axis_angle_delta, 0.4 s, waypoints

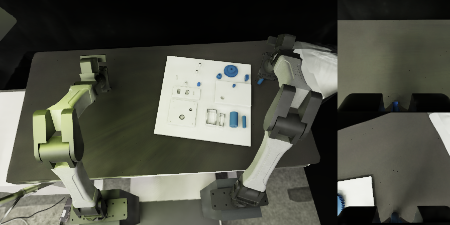R 459 -439 40, 46 -18 -87, -38 -93 -1, 13. L 496 232 25, 68 -2 -73, -4 -100 -1, 7. Camera -20 -8 877, 40 -2 -92, -9 -100 -1

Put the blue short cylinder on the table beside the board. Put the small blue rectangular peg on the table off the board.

right position: 0.0 0.0 0.0; gripper: 4.0
left position: -0.3 -0.2 0.0; rotation: -0.16 0.86 -0.48 0.5; gripper: 0.0
